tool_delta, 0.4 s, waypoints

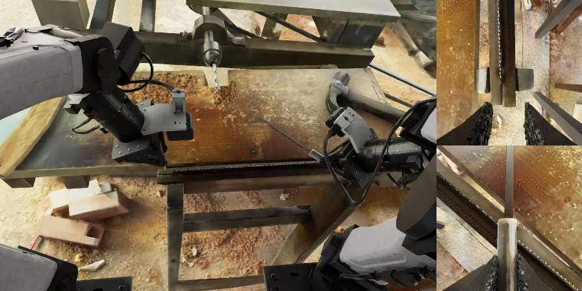R 249 519 331, -46 79 40, 68 3 73, 15. L -82 473 304, 41 91 1, 9 -3 -100, 27. Camera 585, 4 82 57, 100 -5 0

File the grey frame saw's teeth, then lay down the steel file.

R450518456478502526485 L539484549504500496499
